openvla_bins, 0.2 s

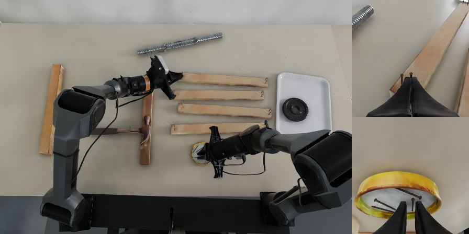R 89 133 833, -56 32 77, 4 93 -36, 9. L 11 -153 918, 83 -24 51, 44 84 -32, 0. Camera 851, 0 -34 -94

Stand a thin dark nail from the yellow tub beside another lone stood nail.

128 128 128 128 128 128 21 128 129 129 128 128 128 0
